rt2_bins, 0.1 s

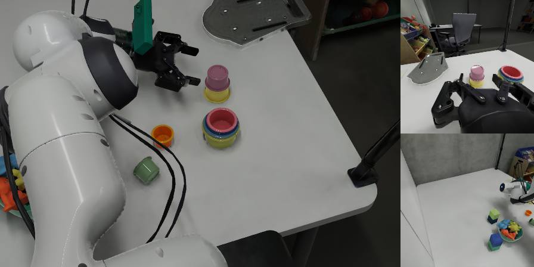R 645 -308 90, -23 -89 -39, -96 27 -5, 86. Camera -251 -8 1152, 55 -19 -81, -32 -95 0

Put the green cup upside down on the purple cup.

0 122 132 128 137 120 124 9
